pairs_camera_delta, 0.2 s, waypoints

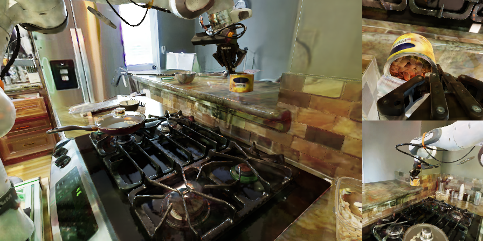R 189 -174 727, 31 79 53, -66 -22 72, 4. Camera 384, -2 -93 -36

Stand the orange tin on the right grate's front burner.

position x=-58 y=+52 z=-53 rotation rx=+1.0 ry=+0.7 rz=+2.4 grip=-4
